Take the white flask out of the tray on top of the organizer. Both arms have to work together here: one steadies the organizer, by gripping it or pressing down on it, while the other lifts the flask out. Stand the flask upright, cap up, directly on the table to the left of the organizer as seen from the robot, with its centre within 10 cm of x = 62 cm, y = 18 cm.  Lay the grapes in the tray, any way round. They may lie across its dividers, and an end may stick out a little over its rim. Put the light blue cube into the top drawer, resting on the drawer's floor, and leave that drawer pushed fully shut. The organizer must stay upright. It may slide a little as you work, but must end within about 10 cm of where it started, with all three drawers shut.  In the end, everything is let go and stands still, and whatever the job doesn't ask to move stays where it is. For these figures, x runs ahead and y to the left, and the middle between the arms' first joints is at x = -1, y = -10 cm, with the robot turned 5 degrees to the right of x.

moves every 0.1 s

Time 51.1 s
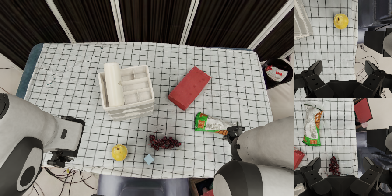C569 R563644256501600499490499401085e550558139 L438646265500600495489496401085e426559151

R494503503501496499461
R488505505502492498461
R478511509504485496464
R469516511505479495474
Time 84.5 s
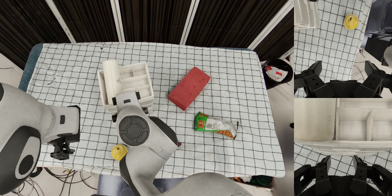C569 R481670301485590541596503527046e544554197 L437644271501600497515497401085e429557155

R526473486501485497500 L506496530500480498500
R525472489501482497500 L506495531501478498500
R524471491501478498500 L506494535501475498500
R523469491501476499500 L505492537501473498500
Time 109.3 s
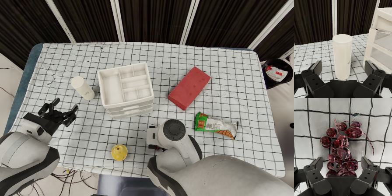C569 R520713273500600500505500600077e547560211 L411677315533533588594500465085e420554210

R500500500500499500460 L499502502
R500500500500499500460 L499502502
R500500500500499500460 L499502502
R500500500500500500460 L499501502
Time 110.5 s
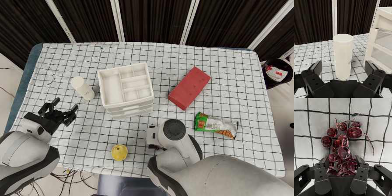C569 R520713274500600500505500600050e547559211 L411677316533533588594500465085e420555211

R500489499
R500475499500499500490
R500452499500498500490
R501430499500497499490
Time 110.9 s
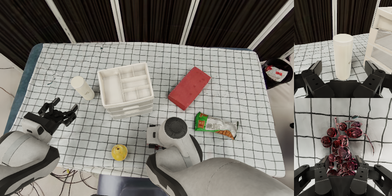C569 R520709274498600499504502600050e547558207 L411677316533533588594500465085e420555211

R502413499501497499490
R503428499502497498490
R503426497502498498490
R503426495502498499490
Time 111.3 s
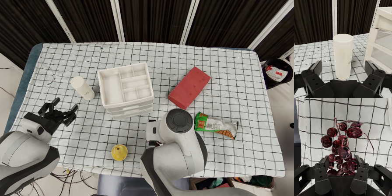C569 R520689274499600499501501600050e547552188 L411677316533533588594500465085e420555211

R502421494501497499490
R498413499501497500490
R495409502501497500490
R487412511501496501490
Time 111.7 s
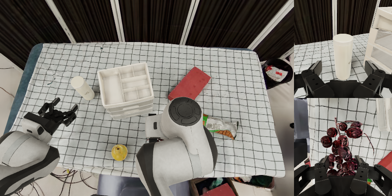C569 R520670275501600500499500600050e547551174 L411677316533533588594500465085e420555211

R480418520500495501490
R474437527500495501490
R471454532499496501490
R470469536498496501490
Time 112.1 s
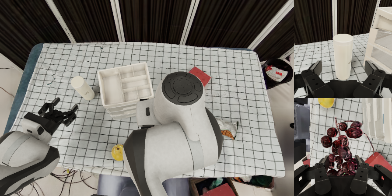C569 R513648282499600502493497600050e547551171 L411677316533533588594500465085e420555211

R478482529497497500490
R477490532497497499490
R476493535498497498490
R472493540499497497490
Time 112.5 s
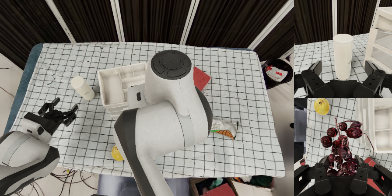C569 R507646290497600501490499600050e547551179 L411677316533533588594500465085e420555211

R476492533499498497490
R475493534499499497490
R474493536499499497490
R471493540499499496490
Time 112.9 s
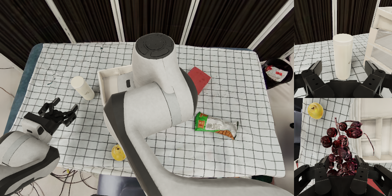C569 R499646300497600501486499599050e546553192 L411677316533533588594499465085e420555211

R476494534499500497490
R475495536499500497490
R474495538500500497490
R471494542500499496490
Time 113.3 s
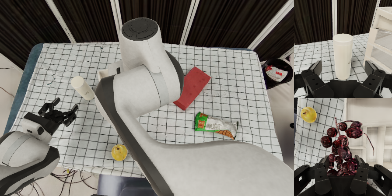C569 R493646310497600500483499598050e544556203 L411677316533533588594499465085e420555211

R476493535500500496490
R474495536500500497490
R473496539500500497490
R472496541500500496490
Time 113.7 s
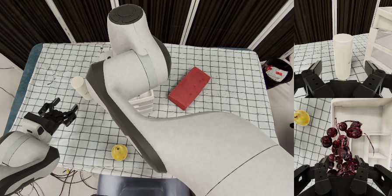C569 R486646319497600500480500598050e542562213 L411677316533533588594499465085e420555211

R477495534500500496490
R481504527500501497490
R487510521501502497490
R491513516501502496490
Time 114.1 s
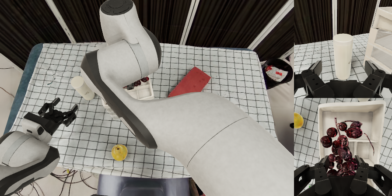C569 R481650325497600498478501598050e540567222 L411677316533533588594499465085e420555210

R493509512501502496490
R494507510502502496490
R495504508503502497490
R496503507503503497490
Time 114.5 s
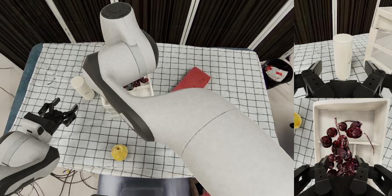C569 R480654327497600497478502597050e539570225 L411677316533533588594499465085e420555210

R497502507504503497490
R497501506504503497490
R498502506504502497490
R498504505503502497490
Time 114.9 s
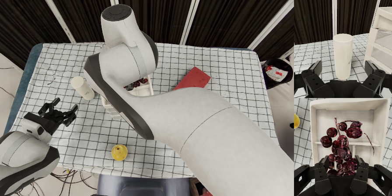C569 R480656327497600497478502598050e539570226 L411677316533533588594499465085e420555210

R499503504503502496490
R499502503503502496490
R499501503503502496490
R499501503503502497490
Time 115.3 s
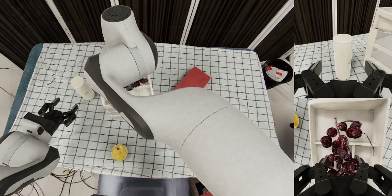C569 R480656328497600497478502598050e539571226 L411677316533533588594500465085e420555210

R499500502503502497490
R499500502503502497490
R499500501502502497490
R499499501502502498490
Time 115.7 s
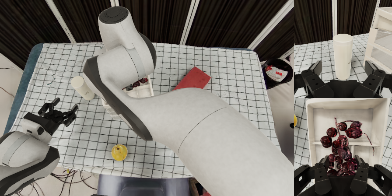C569 R479657328499600499479501598050e538571226 L411677316533533588594500465085e420555210

hold
hold
hold
hold
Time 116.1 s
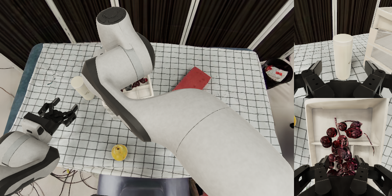C569 R479657328500600500480500598050e538571226 L411677316533533588594500465085e420555210

hold
hold
hold
hold
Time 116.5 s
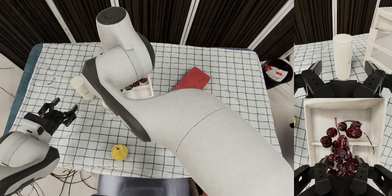C569 R479657328500600500480500598050e538571226 L411677316533533588594500465085e420555210

hold
R501500499500500500524
R501500499500500500524
R501500499500500500524
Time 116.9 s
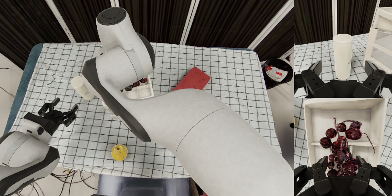C569 R479657328500600500480499598061e538571226 L411677316533533588594500465085e420555210

R501499499499500500518
R501498499499500500509
R501497500
R501497500
R501497500
R501497500
R501497499
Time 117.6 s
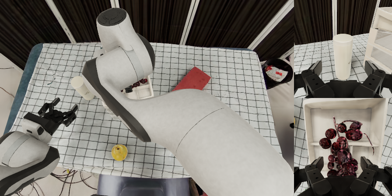C569 R479657328500600500480499598074e538571226 L411677316533533588594500465085e420555210

R501498499
hold
R500491499
R500484499
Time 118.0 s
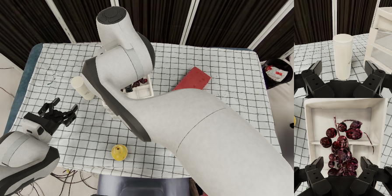C569 R480656328500600500481500598074e538570225 L411677316533533588594500465085e420555210

R500469500
R500458500
R504449500
R508444501
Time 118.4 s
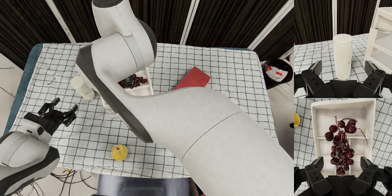C569 R482644329501600500482500598074e538569224 L411677316533533588594500465085e420555210

R511449501
R514455503499498502500
R510473503499497502500
R504488502499497502500
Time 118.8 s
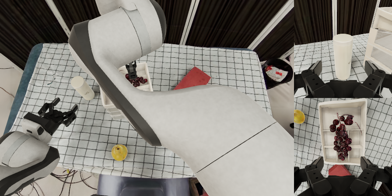C569 R486630329502600501482499598074e539567222 L411677316533533588594500465085e420555210

R499500501499497502500
R496505500498498502500
R496505500498498502500
R495505500498498502500
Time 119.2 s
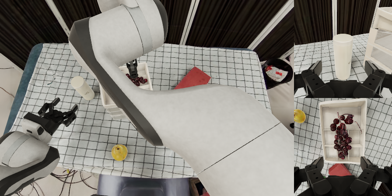C569 R486629329502600501481500598074e540567222 L411677316533533588594500465085e420555210

R496505501499498502500
R497504501
R498502502
R498500502
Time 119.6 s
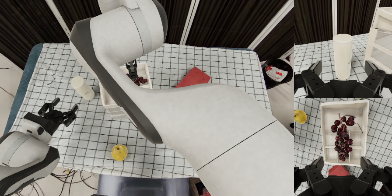C569 R486631329501600499480501598074e540568222 L411677316533533588594500465085e420555210

R499499502
R499498502
R499499502
R499500502
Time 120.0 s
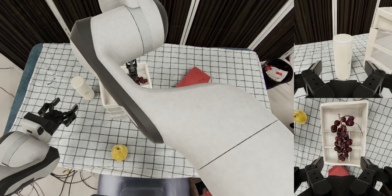C569 R486630329500600500480500598074e540568222 L411677316533533588594500465085e420555210

hold
hold
hold
hold
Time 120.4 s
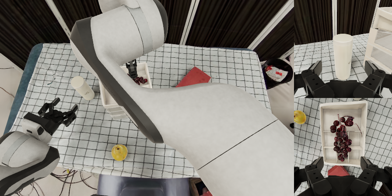C569 R485630329500600500480500598074e540568222 L411677316533533588594500465085e420555210

hold
hold
hold
hold
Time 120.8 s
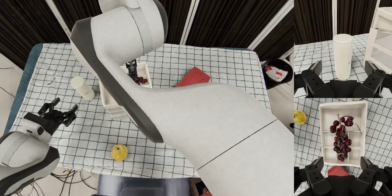C569 R485630330500600500480500598074e540568222 L411677316533533588594500465085e420555210

hold
hold
hold
hold
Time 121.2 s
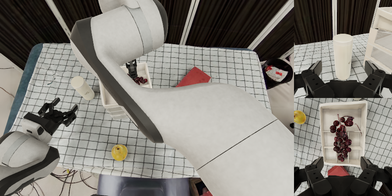C569 R485630330500600500480500598074e540568222 L411677316533533588594500465085e420555210

hold
hold
hold
hold
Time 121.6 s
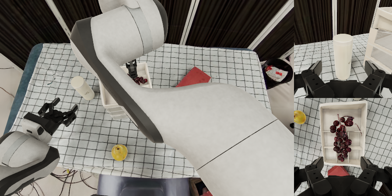C569 R485630330500600500480500598074e540568222 L411677316533533588594500465085e420555210

done
